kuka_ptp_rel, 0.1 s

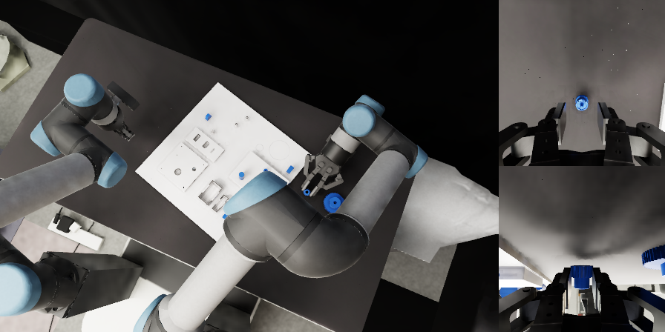R joints -200 -36 65 -60 -94 -3, 533 -317 28, -83 22 -51, -25 -97 0, 19. L joints -195 -78 126 -138 -90 2, 471 259 53, 0 0 -100, -30 -96 0, 30. Camera 269 -231 1130, 22 9 -97, 39 -92 0

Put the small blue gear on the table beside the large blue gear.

R: PTP_REL {A1 -0.03, A2 0.12, A3 0.05, A4 -0.21, A5 -0.02, A6 -0.01}
R: GRIP(0.0)
L: GRIP(30.1)
